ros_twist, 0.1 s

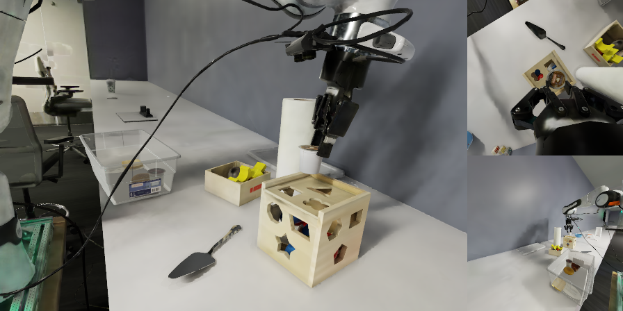R 575 -242 213, -19 4 -98, 42 91 -5, 43. Camera 209 -628 359, 42 85 -31, 90 -43 5

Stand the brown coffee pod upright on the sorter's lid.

twist: {linear: {x: 0.042, y: -0.065, z: -0.009}, angular: {x: -0.02, y: -0.02, z: 0.00}}
gripper: {position: 0.003}
